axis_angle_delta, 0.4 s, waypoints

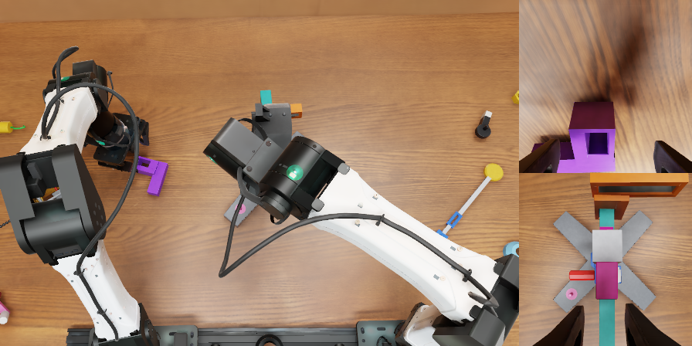R 278 7 239, 48 1 -88, 6 -100 2, 28. L 376 282 46, -4 -23 -97, 95 -30 3, 62. Camera 21 36 913, 34 -1 -94, -2 -100 0

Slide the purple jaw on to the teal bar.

right position: 0.0 0.0 0.0; gripper: 2.8
left position: -1.1 -0.6 -1.9; rotation: -0.50 0.87 0.00 2.0
